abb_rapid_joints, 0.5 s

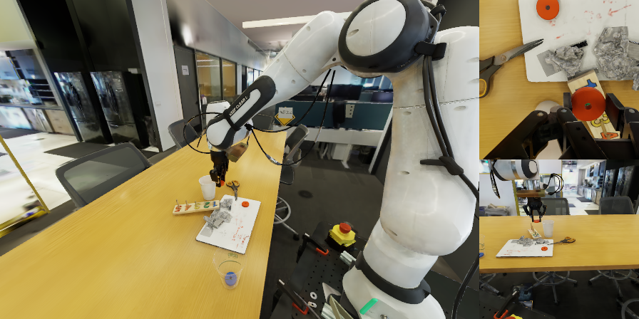R joints -11 15 14 -119 -7 136 -13, 589 27 152, 2 -2 -100, -36 93 -3, 37. Camera 106 448 565, 60 -68 -43, -75 -66 0
MoveAbsJ [-10.6,15.1,13.8,-119.4,-7.0,136.3,-13.3], vmax, fine, tool0;
g_MoveTo 36.6;

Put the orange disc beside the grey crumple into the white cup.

MoveAbsJ [-8.4,28.8,11.3,-98.2,-7.3,127.2,-3.9], vmax, fine, tool0;
g_MoveTo 0.0;
